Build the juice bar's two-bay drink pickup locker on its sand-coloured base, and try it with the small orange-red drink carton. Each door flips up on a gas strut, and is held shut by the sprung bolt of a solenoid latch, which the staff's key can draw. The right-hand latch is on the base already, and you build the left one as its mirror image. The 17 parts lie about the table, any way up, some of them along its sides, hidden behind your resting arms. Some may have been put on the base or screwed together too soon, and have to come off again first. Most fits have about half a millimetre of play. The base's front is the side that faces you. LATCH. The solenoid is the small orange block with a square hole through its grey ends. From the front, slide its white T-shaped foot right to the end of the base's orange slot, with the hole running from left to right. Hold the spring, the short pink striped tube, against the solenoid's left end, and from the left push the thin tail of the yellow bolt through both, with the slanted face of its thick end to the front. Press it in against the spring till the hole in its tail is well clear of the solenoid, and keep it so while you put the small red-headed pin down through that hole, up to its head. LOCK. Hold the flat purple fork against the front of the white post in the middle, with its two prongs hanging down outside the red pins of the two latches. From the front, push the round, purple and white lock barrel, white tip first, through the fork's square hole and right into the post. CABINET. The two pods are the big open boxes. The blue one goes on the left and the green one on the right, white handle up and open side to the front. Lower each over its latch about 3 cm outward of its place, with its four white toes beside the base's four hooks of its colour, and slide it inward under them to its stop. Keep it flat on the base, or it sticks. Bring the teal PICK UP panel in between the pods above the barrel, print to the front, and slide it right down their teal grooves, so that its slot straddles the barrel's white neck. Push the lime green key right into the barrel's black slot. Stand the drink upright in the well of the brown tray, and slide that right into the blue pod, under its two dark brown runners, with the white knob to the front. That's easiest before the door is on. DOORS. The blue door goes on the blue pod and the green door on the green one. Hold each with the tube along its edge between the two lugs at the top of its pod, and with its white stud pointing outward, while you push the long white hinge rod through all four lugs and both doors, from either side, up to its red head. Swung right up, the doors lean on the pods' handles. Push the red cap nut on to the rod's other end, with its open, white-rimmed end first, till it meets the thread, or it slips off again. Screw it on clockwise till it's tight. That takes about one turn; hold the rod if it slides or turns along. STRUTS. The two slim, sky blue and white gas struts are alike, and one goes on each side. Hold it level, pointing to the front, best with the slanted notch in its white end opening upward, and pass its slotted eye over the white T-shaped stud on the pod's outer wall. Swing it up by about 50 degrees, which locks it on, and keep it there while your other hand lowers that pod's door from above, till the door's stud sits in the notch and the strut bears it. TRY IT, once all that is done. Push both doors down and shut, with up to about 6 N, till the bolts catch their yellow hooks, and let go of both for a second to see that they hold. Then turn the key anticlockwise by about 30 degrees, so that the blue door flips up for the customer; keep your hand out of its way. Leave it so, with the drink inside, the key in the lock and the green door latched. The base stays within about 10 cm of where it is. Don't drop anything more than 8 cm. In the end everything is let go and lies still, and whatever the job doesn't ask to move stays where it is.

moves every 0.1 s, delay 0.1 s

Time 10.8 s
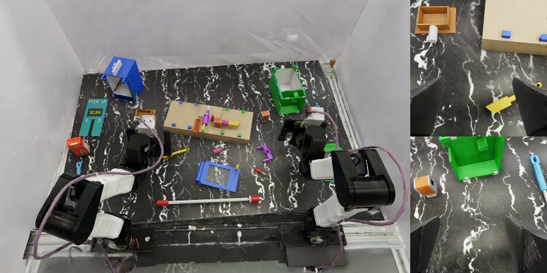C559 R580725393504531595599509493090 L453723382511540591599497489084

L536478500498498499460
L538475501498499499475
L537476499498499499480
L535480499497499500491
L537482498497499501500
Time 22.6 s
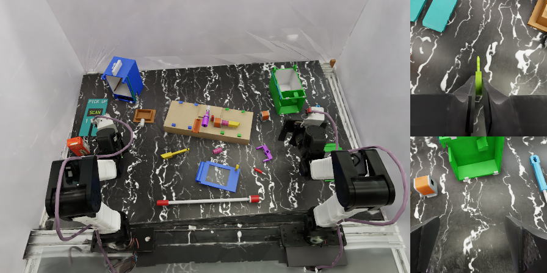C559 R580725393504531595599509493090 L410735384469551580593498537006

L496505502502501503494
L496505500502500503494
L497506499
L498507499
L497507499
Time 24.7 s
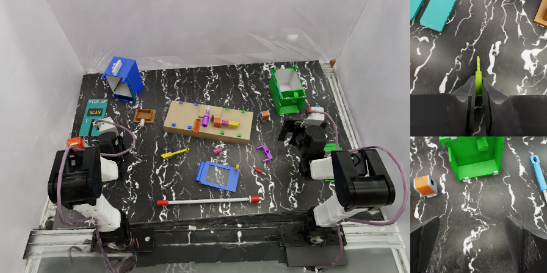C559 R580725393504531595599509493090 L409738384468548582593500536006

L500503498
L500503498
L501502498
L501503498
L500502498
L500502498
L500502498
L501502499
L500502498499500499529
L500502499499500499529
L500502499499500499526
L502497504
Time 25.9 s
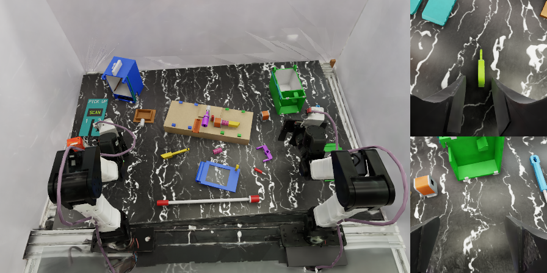C559 R580725393504531595599509493090 L408740383467550580593502537033

L503497504
L503497504
L502497504
L502497504
L502497504
L503497504
L502497504
L507485494
L511474485502502500500
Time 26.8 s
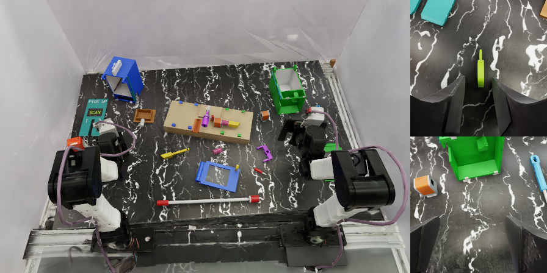C559 R580725393504531595599509493090 L409740383468551580593501537035

L521465482503503500500
L529462485504504500500
L536472489503505500500
L536483491500504500500
L529486494500501500500
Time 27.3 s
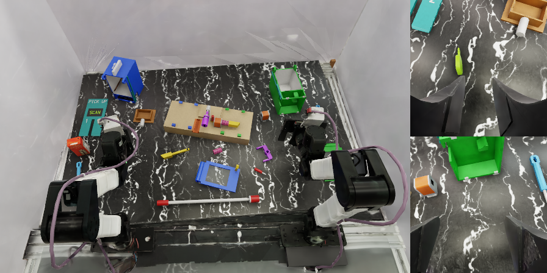C559 R580725393504531595599509493090 L420728380477547585596499526035

L528480499503500500500
L529471504506500500500
L532465508509501500500
L533464508509501500507
L533465508509501500507
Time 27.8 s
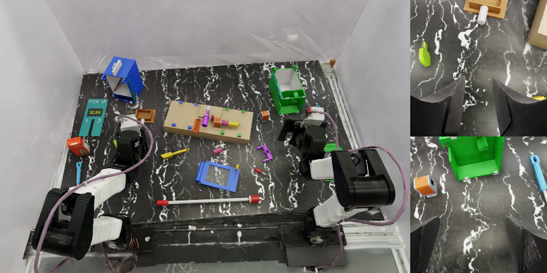C559 R580725393504531595599509493090 L436724378487549586599499515036

L533466507509501499505
L535467508510501499500
L536468508510501498500
L536470509510501498500
L537473509509501498500
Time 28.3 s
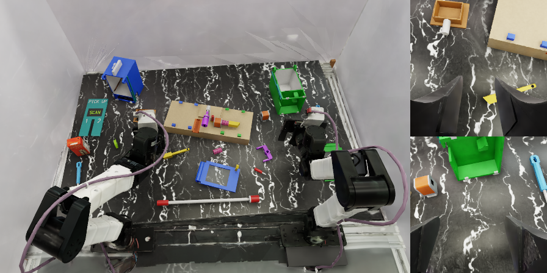C559 R580725393504531595599509493090 L454716379499544590600498503041

L538477509508501499500
L539478509509502498500
L540478510509502498500
L540479510510502497500
L542476512511502496500
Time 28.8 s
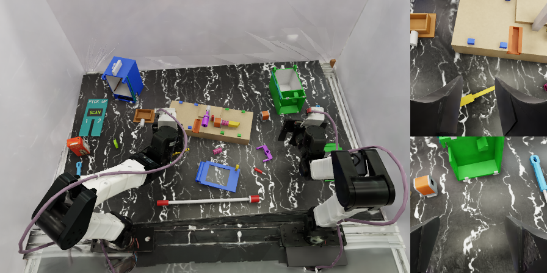C559 R580725393504531595599509493090 L469714380507543590600500492041

L542475512512502495500
L539475513512502494500
L534475512512501494500
L525476512511500494500
L521476511510499495500
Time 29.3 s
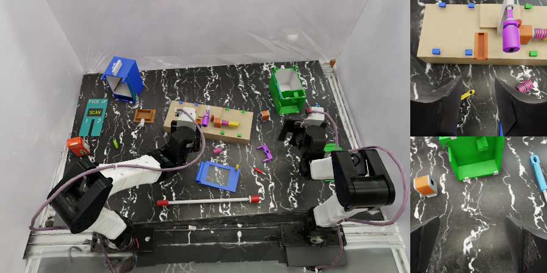C559 R580725393504531595599509493090 L484714381516540590599500483041

L519476510510499495500
L518477510509499496500
L516479509509499496500
L513479509509498496500
L512480508508498496500
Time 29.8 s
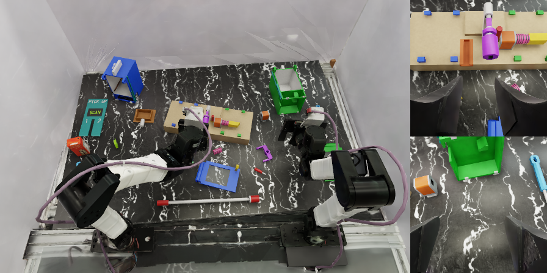C559 R580725393504531595599509493090 L491713382520538590598498479041

L512479508508498496500
L512479508508498497500
L510480508508498497500
L507481508508497497500
L504481508508497497500
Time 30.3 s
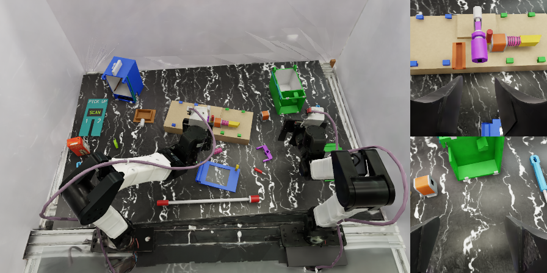C559 R580725393504531595599509493090 L494712382522537590597498477041

L503480508508496496500
L502480508507496496500
L502481507507496497500
L502483506506497497500
L502488504505498498500
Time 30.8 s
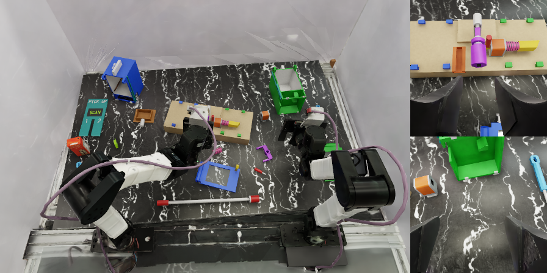C559 R580725393504531595599509493090 L495710383521533592598498478041

L500493502503499499500
L500497501
hold
hold
hold
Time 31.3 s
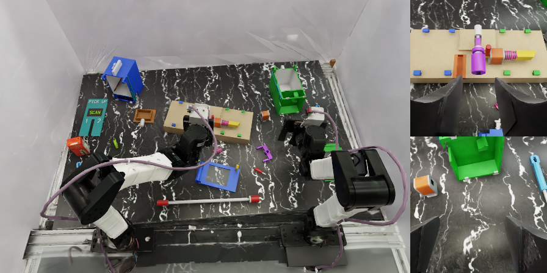C559 R580725393504531595599509493090 L495707384520529594598497480041

L500502499
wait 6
L501506507499500500500
L502509514
L502511519498500499500
L502509519
L502503517
L504500515501500497500
L505500514501500497500
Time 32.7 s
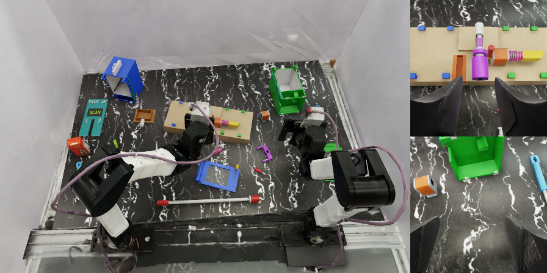C559 R580725393504531595599509493090 L496712389520532593598498480041

L503501514
L501500511
L501500511
L502500511
L502499511
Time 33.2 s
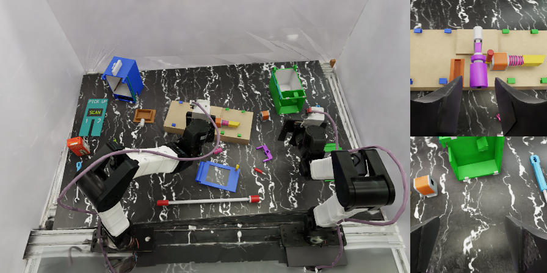C559 R580725393504531595599509493090 L497713391520533592598497480041

L501499509
L500497507
L500497506
L500497506
L500497506
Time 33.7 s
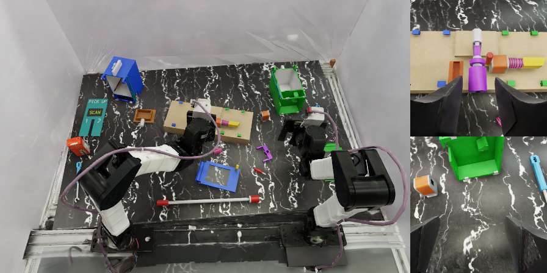C559 R580725393504531595599509493090 L497714393520532592598496480041

L500498505
L500498503501500499468
L500499501501500500468
L500500500500500500477
L500500499500500500488
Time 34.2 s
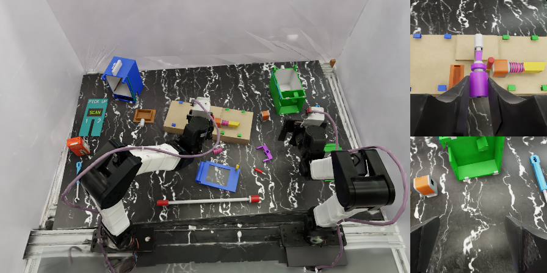C559 R580725393504531595599509493090 L497713394520531593598496480021

L500500499500500500488
L500500499500500500488
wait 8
L500500497
L501500494
L500500492
L498500491
L498501489
L497501488
L497500486
L496500485
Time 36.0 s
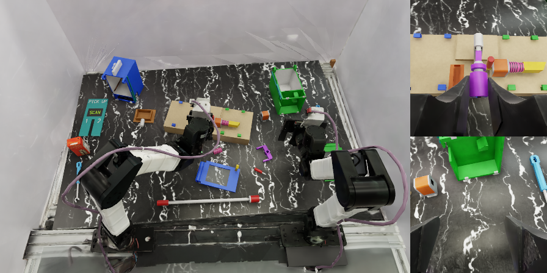C559 R580725393504531595599509493090 L497713394520530593598496480021

L496500482
L495500480
L496500484
L496500485
L496500485
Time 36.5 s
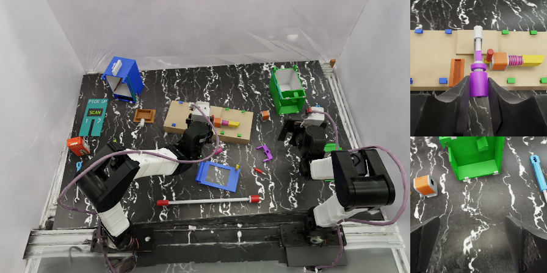C559 R580725393504531595599509493090 L496713390520530593598497480021

L496500483
L495499485
L494499489
L493500492
L493502493
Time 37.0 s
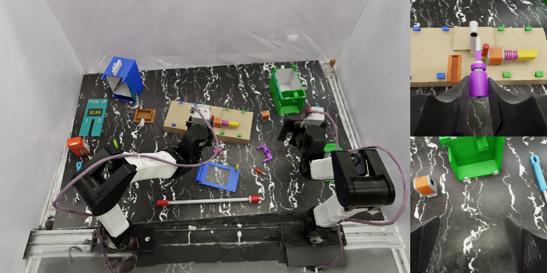C559 R580725393504531595599509493090 L497712387522530593598496478021

L494503493
L494503493
L495502494
L496501497
L498501499
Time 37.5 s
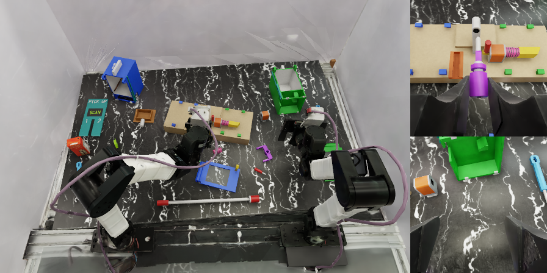C559 R580725393504531595599509493090 L496713386520530593598496480021

hold
hold
hold
hold
L487502497500504500490
L474504493500506501490
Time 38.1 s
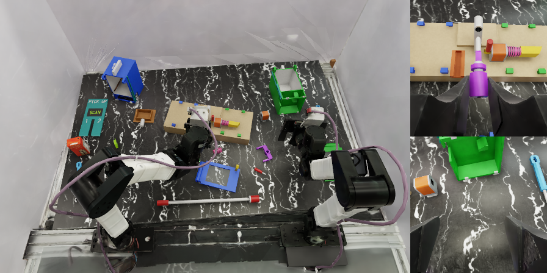C559 R580725393504531595599509493090 L495713385520531593598496481021

L462505490500510501490
L461498492502512500490
L474493494504513499490
L478494492504515499490
L477497491504516500490
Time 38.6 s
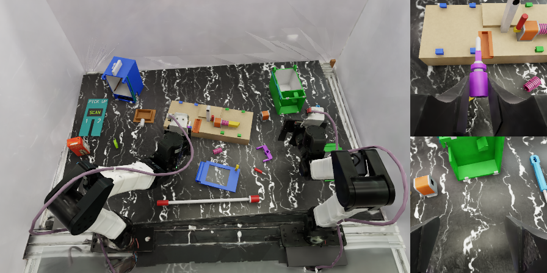C559 R580725393504531595599509493090 L478717380524534591597497475021

L473499490503517501490
L469499492503517501490
L472499492504519501490
L474503491503520502490
L474508493502521503490
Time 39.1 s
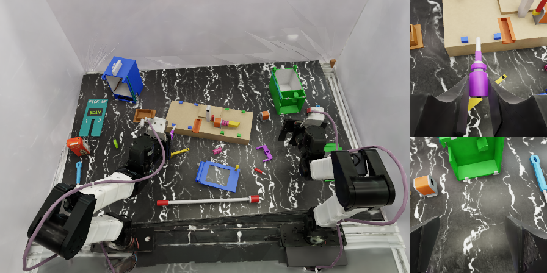C559 R580725393504531595599509493090 L460719377533534588594497466021

L475509496502522503490
L476510498502522503490
L479515503502523502490
L482520507502523502490
L484518513503522501490
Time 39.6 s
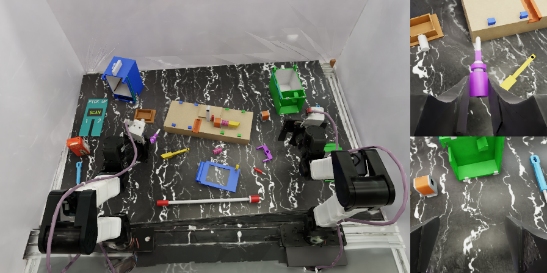C559 R580725393504531595599509493090 L445726377543539582589496455021

L487510522507521501490
L490500529511519501490
L492500528511517501490
L495499520510514501490
L499502514509511501490
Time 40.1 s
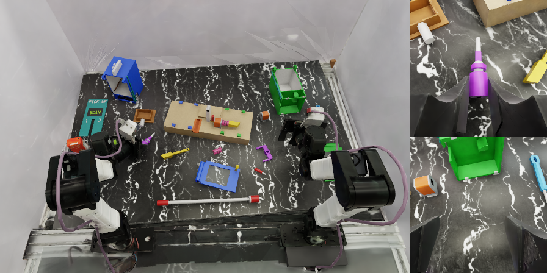C559 R580725393504531595599509493090 L438734382552540575583495445021

L502503510508509501490
L503505509507508500490
L502505508507507500490
L501503508507506500490
L501500508507506500490
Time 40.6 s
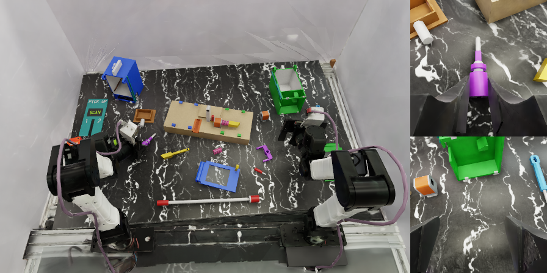C559 R580725393504531595599509493090 L438739384555539574581497441022

L501499507506505500490
L501500506505505499490
L501502505505505499490
L502503504504505499490
L502502504504505499490
